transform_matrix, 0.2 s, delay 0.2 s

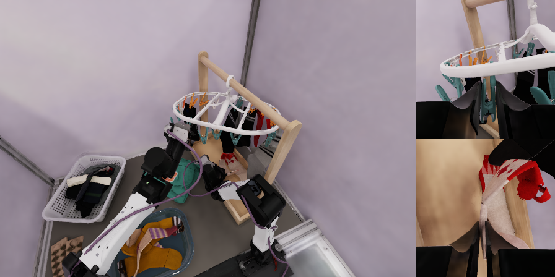R 417 -317 76, 76 -51 -40, -12 -71 69, 4. L 410 -155 469, 70 -64 32, -61 -77 -20, 17. Camera -59 -41 916, 63 -26 -73, -38 -92 0
right matrix: 0.637 -0.117 0.762 0.417 0.481 -0.712 -0.511 -0.317 0.602 0.693 -0.397 0.076; gripper: 0.004
left matrix: -0.374 -0.609 0.700 0.410 0.054 -0.767 -0.639 -0.155 0.926 -0.201 0.319 0.469; gripper: 0.017

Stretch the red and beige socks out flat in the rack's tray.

right matrix: 0.780 0.081 0.620 0.422 0.485 -0.704 -0.518 -0.317 0.395 0.705 -0.589 0.073; gripper: 0.000
left matrix: -0.374 -0.609 0.700 0.410 0.054 -0.767 -0.639 -0.155 0.926 -0.201 0.320 0.468; gripper: 0.012
